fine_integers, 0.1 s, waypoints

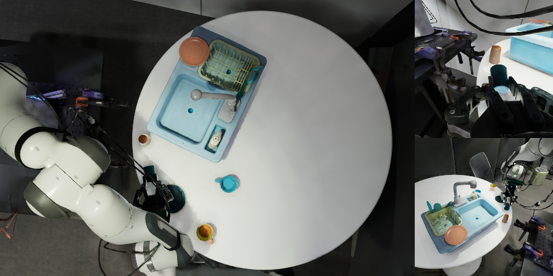R 402 -171 36, -23 91 -34, 96 27 7, 33. Camera 591 -130 1516, 0 7 -100, 100 7 0
40189,-17127,3649,-11889,-16422,-9174,3302

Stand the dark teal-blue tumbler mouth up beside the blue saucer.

40615,-17158,2754,-12110,-16061,-8621,0
